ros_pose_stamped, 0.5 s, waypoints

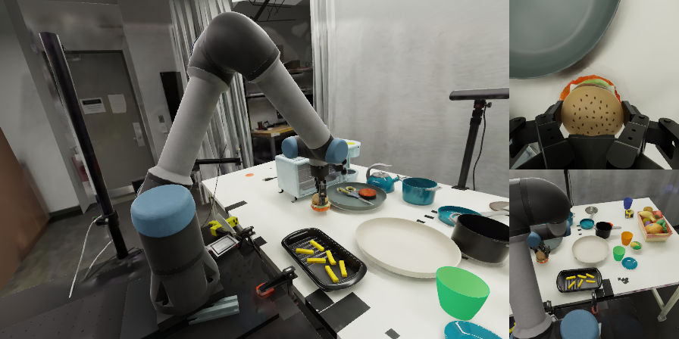R 573 156 64, -1 0 -100, -59 -81 1, 65. Camera 9 -432 478, 41 86 -30, 87 -47 -14
pose: {position: {x: 0.5728, y: 0.1556, z: 0.0641}, orientation: {x: 0.951, y: -0.310, z: -0.003, w: 0.002}}
gripper: {position: 0.0647}

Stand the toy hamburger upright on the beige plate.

pose: {position: {x: 0.5722, y: 0.1475, z: 0.0940}, orientation: {x: 0.951, y: -0.310, z: -0.002, w: 0.001}}
gripper: {position: 0.0248}
